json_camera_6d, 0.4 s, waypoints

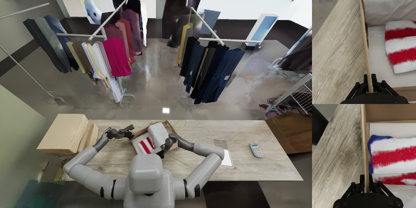R 13 477 1060, -42 73 54, -49 -68 54, 7. L -229 315 1188, 55 25 80, 49 68 -55, 7. Camera 1214, 1 -63 -78
{"right": {"position": [0.013, 0.477, 1.060], "rotation": [-0.762, 0.035, -0.647, -0.492, -0.680, 0.543], "gripper": 0.007}, "left": {"position": [-0.229, 0.315, 1.188], "rotation": [0.676, -0.691, -0.256, 0.487, 0.679, -0.549], "gripper": 0.007}}

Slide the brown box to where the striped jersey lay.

{"right": {"position": [-0.020, 0.474, 1.062], "rotation": [-0.727, 0.079, -0.682, -0.556, -0.651, 0.517], "gripper": 0.000}, "left": {"position": [-0.277, 0.327, 1.180], "rotation": [0.645, -0.731, -0.224, 0.550, 0.647, -0.528], "gripper": 0.000}}
